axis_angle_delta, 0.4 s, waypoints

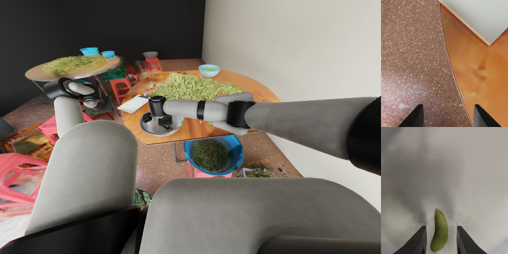R 499 193 25, 17 3 -99, 98 14 17, 22. L 520 489 128, 60 21 -77, 34 -94 1, 37. Base. Camera 63 60 468, 70 0 -72, 0 -100 0

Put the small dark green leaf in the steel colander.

right position: -0.1 0.2 0.1; rotation: 0.53 -0.24 0.82 0.2; gripper: 2.3
left position: 0.0 0.0 0.0; rotation: -0.21 -0.54 -0.82 0.2; gripper: 3.7
base: 0.0 0.0 0.0
